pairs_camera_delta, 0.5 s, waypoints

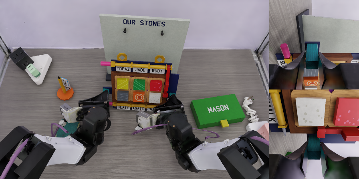R 130 39 877, -22 -64 74, 2 -76 -65, 22. L -110 24 885, -13 -65 75, 3 -76 -65, 22. Camera 861, 1 -54 -84

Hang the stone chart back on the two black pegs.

R: position x=+4 y=-43 z=-9 rotation rx=+15.0 ry=+0.9 rz=+0.7 grip=-22 | L: position x=+6 y=-45 z=-9 rotation rx=+14.6 ry=+0.5 rz=-1.3 grip=-22
